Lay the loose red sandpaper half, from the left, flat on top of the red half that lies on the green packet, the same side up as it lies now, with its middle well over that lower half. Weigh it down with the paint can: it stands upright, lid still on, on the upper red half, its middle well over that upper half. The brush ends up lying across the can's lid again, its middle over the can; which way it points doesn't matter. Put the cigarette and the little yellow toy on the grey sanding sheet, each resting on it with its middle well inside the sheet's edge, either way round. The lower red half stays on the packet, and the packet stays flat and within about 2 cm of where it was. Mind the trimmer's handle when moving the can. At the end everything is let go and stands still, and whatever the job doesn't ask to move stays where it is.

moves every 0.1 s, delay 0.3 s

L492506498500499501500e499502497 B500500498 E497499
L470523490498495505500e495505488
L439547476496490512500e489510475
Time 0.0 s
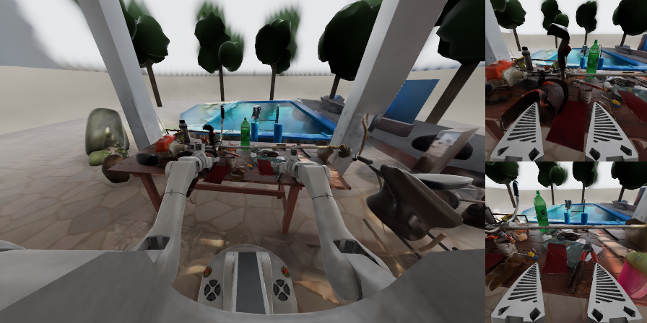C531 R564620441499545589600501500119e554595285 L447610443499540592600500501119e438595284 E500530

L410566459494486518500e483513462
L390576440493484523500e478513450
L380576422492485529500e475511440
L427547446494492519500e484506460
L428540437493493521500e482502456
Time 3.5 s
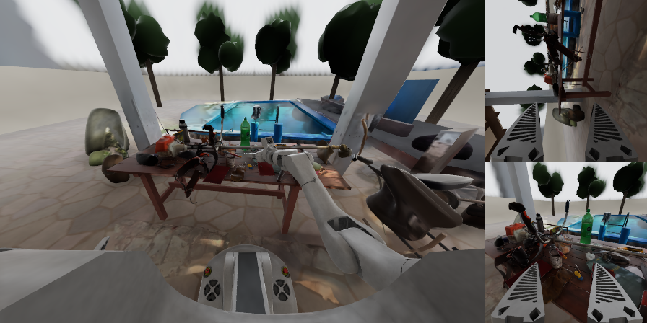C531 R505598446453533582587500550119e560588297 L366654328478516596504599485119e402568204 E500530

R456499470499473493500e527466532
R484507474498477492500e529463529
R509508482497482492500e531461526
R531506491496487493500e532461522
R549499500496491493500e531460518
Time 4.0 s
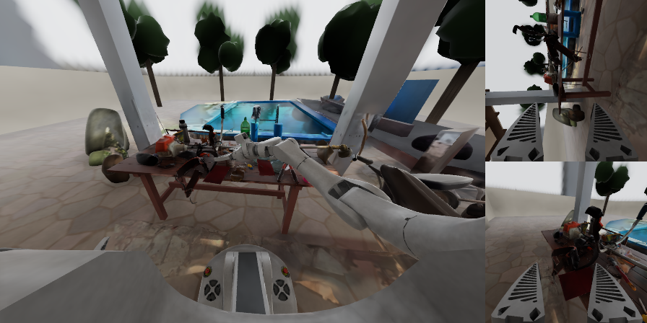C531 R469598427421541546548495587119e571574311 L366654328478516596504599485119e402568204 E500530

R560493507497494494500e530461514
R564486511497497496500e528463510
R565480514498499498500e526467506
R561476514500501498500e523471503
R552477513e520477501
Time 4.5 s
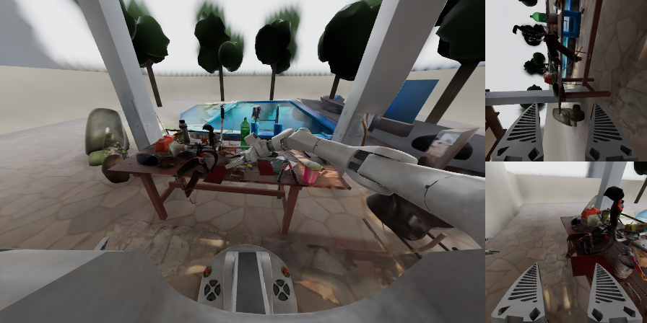C531 R490603422420553527532500595119e585557319 L366654328478516596504599485119e402568204 E500530

R539481509500501500500e514482500
R525486507e507488501
R510490505e504495500
R502496501
hold
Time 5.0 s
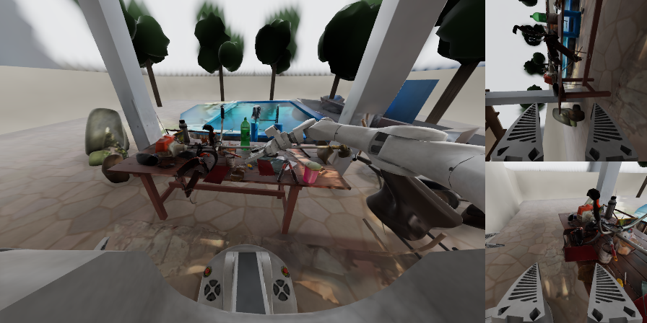C531 R512596426421555527532501595119e593547320 L366654328478516596504599485119e402568204 E500530

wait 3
B504497494
B507494489
B511491484
B514488482
B516487481
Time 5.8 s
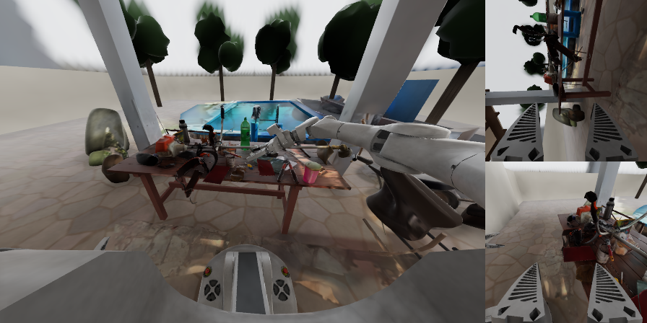C531 R513595427421555527533500594119e594546320 L367654328478516596504599485119e401568205 E500530

B517486480
B518486480
B518486480
B518486481
B518486481
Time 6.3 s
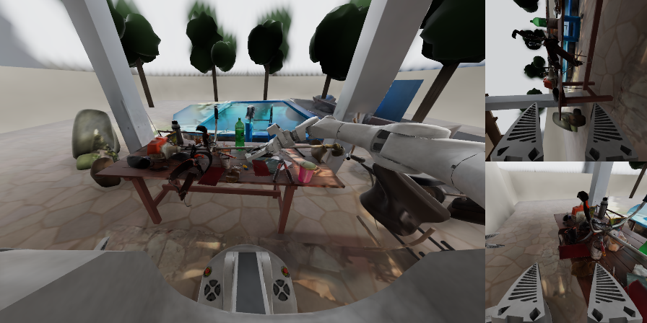C531 R517594422421555527533500595119e598545316 L370653323478516596504599485119e405567199 E500530

B517486481
B517486481
B517486480
B518487480
B518487481
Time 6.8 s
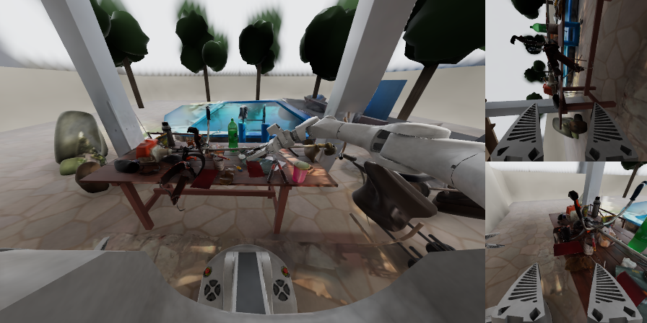C530 R514593426421555528534500594119e593544318 L366653329479516597504599485119e399566205 E500530

B518487481
B518486481
B518486481
B517486480
B517486480
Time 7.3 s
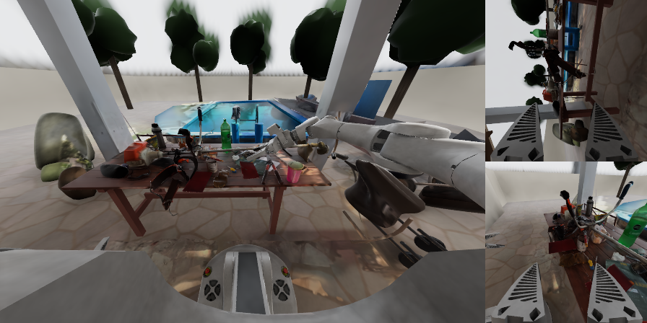C530 R512594432421555528534500594119e592545324 L364654335479516597504599485119e398567211 E500530

B517486480
B518487481
B518487481
B518487481
B518487481
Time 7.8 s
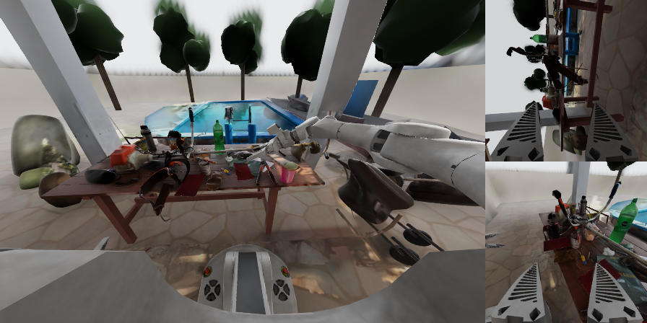C530 R511593427421555528534500594119e591545320 L363653330479516596504599485119e397566206 E500530

B518486480
B518486480
B518486481
B518486481
B517487481
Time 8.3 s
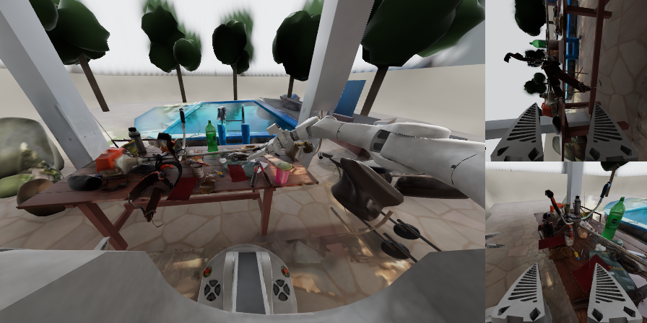C530 R511592426421555529534500594119e590543317 L362652329480516597504599485119e395565205 E500530

B517487481
B517487480
B518487480
B518487480
B518487480
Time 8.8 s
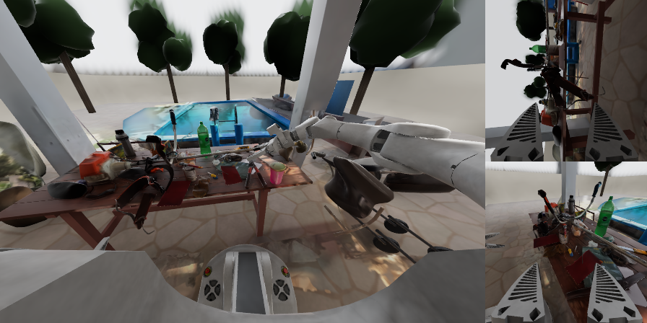C529 R509590430421555528533500594119e590541323 L362649332478516596504599485119e396562208 E500530

B518487481
B518487481
B518487481
B518486481
B518486481
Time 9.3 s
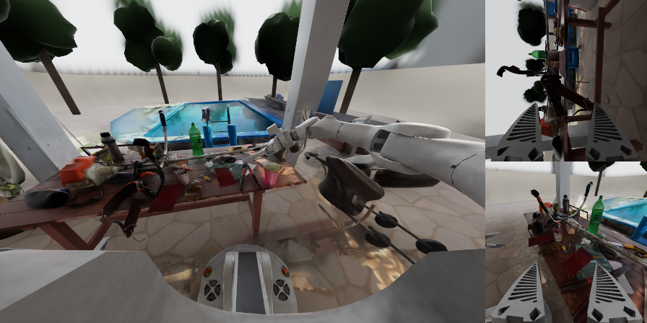C530 R514593427421555528534500594119e593544319 L366653330479516597504599485119e399566205 E500530

B518486480
B518487480
B518487480
B517487481
B517487481
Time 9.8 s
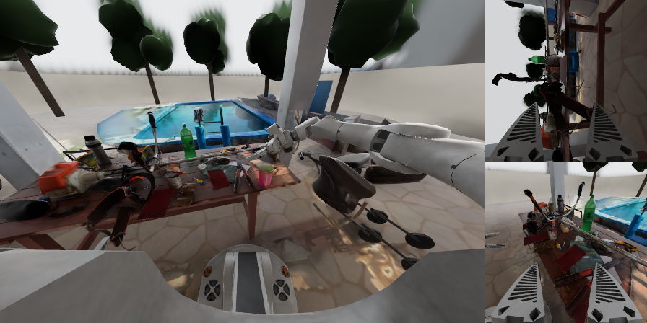C530 R512592427421555528534500594119e591543319 L364651330479516597504599485119e398565205 E500530

B517487481
B518487481
B518487481
B518487481
B518487480
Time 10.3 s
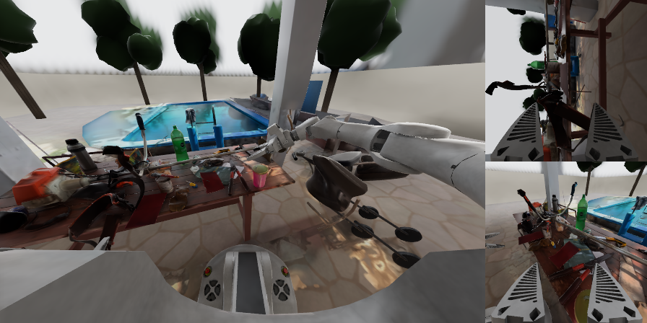C530 R514589429421555528534500594119e594540321 L366648332479516597504599485119e399562208 E500530

B514490486
B510493491
B507496496
hold
hold
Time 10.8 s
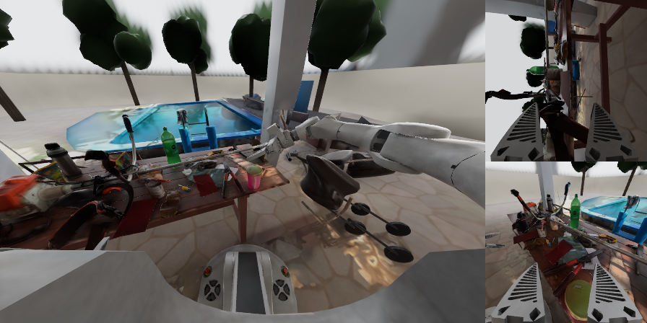C531 R512592427421555528534500594119e591543319 L364652330479516596504599485119e398565205 E500530

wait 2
L500504509503499501494
L499507517505499502494
L498509524507499502488
L497509527509499502488
L497509530509500501488
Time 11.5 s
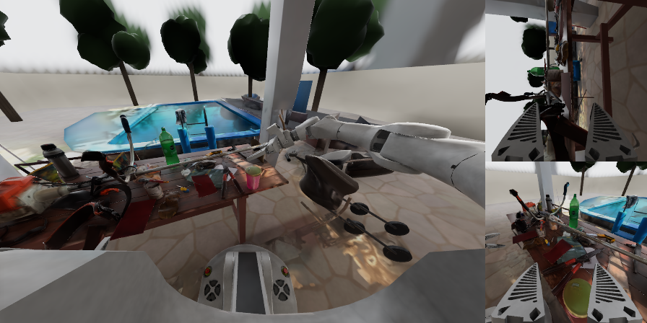C530 R510589425421555527533500595119e591541318 L363651328477512597503599488113e399567206 E500530

L496507532508499501488
L494502533504499501488e506519531
L495501532501500500488
L495499525501500499488
L497500520501500500488
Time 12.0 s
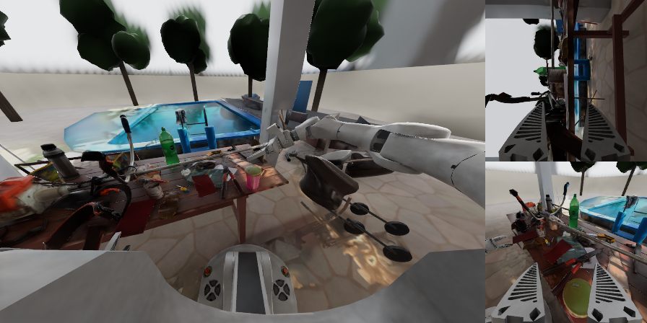C530 R510589425421555527533500595119e591541318 L362655342476500597499600499086e401578222 E500530

L499498512500500500488
L500496506500500500488
L500498501500500500488
L498500499500499500488e503502496
L498500499500499500488e503502496
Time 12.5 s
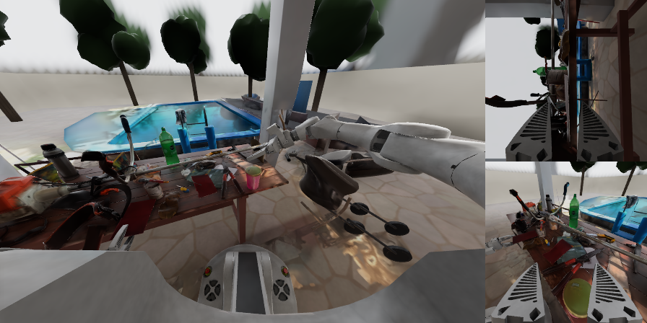C530 R510589425421555527533500595119e591541318 L361654350477499597500600501060e402581228 E500530

L502502499499500499488
L502502500499501500488
L500501500500500500488
L500501500500500500488
L502500501500500500488
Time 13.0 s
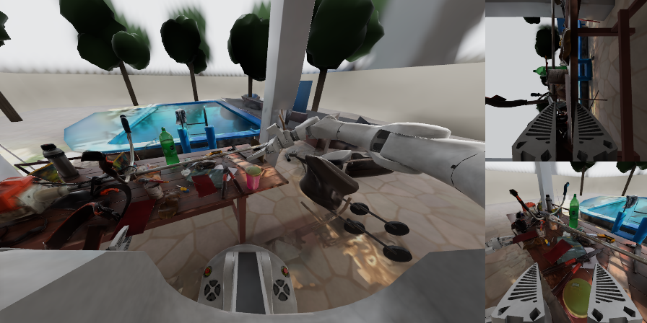C530 R510589425421555527533500595119e591541318 L360653350476500597500600500034e402581227 E500530

L501501500500500500488
L500501500500500500490
L500501499500500500492
L501500500500500500495
hold
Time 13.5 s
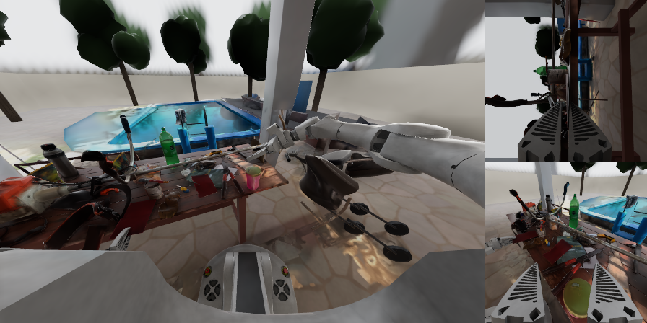C530 R510589425421555527533500595119e591541318 L359654350476500597500600500009e402581227 E500530

hold
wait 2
L504497498
L509493496
L517492493501498497500
L524495491501496496500
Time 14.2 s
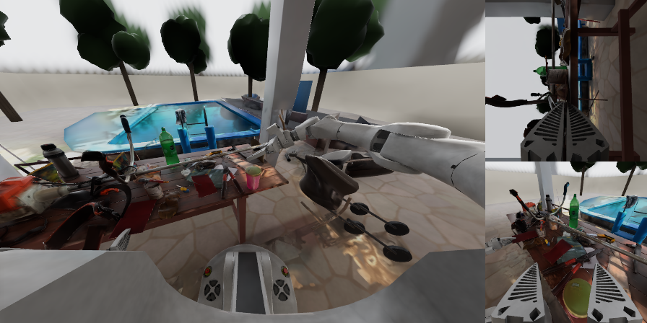C530 R510589425421555527533500595119e591541318 L361653350476500597500600500002e403581225 E500530

L527490493501495497500
L526483495500495499500
L524474499500496501500
L522470502499496503500
L516475502499496503500e517500480
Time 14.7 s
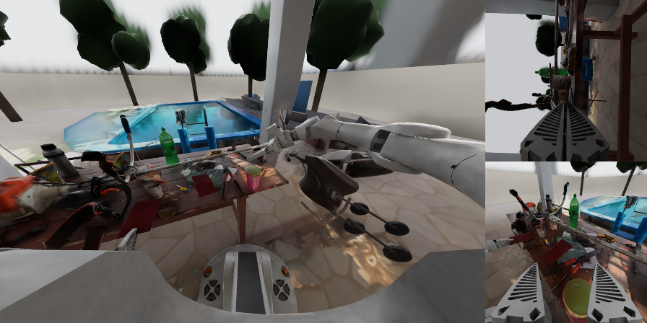C530 R510589425421555527533500595119e591541318 L373648348472500596503600501002e409581215 E500530

L511482501500497502500e515501486
L504492499
L499496499
L497499499
L497499499
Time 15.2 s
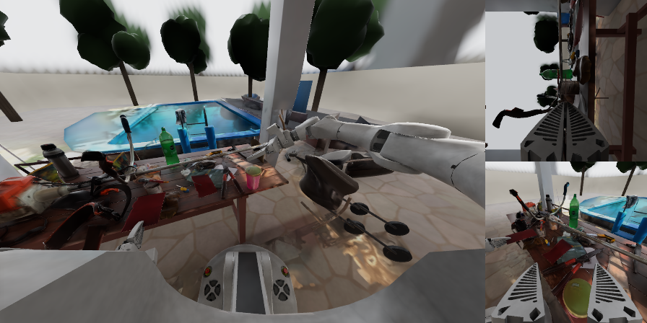C530 R510589425421555527533500595119e591541318 L382638350468500595500600500002e415581206 E500530

L497499499
L498499500
hold
hold
hold
L508500504
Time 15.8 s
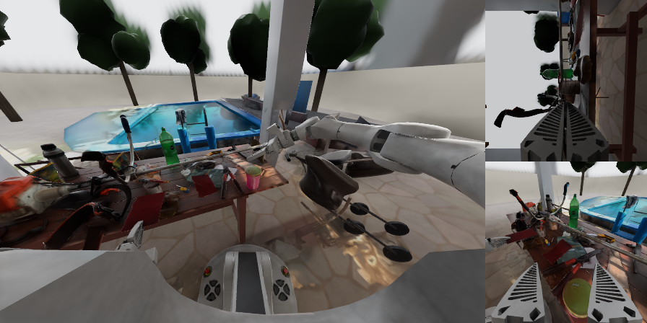C530 R510589425421555527533500595119e591541318 L381638349467500594500600500002e417582206 E500530

L517500509
L528500514500499499500
L532498517
L531498517
L530498517
L532499517501499500500
L534498518
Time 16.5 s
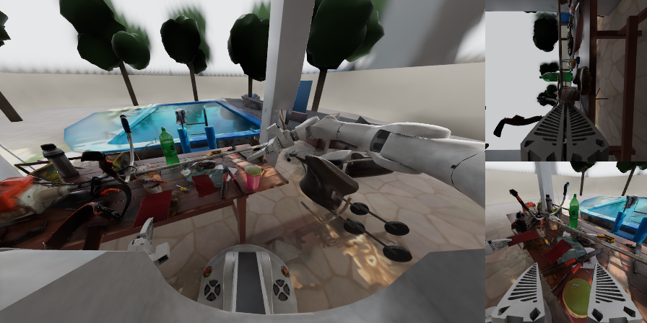C530 R510589425421555527533500595119e591541318 L393638355466500594500600500002e422585208 E500530

L521499512
L518499514500499499500
L524501520
L531500525500499500500
L518499516
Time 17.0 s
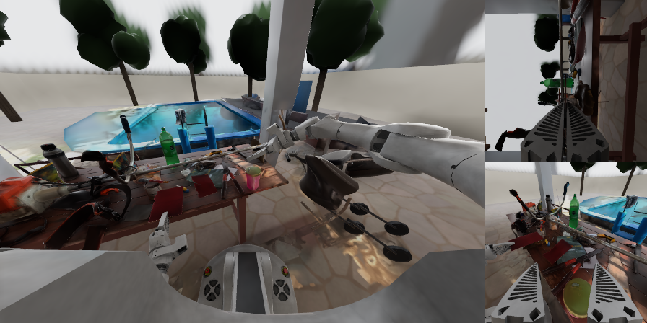C530 R510589425421555527533500595119e591541318 L406638362465500594499600500002e429591214 E500530

L516499518500498499500
L519501525500498500500
L525499532501498499500
L515499521
L514499522500498500500
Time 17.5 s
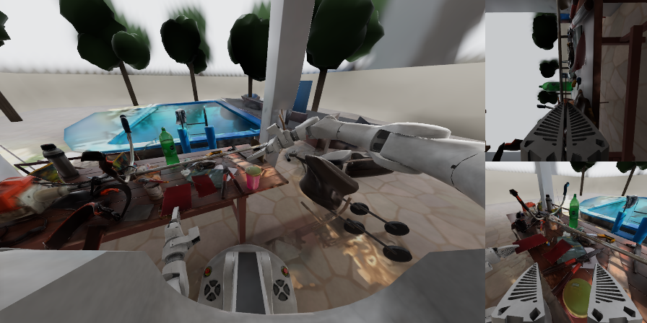C530 R510589425421555527533500595119e591541318 L417638373463500593499600500002e435595222 E500530

L516500528500498500500
L521499535501498499500
L513498523
L514497524501498500500
L516499529
